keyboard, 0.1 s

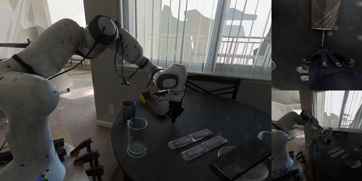R 232 541 800, 0 100 0, 91 0 43, 0. Camera 562, 0 39 92, 100 -1 0

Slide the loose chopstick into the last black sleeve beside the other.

> a2 w4 x1
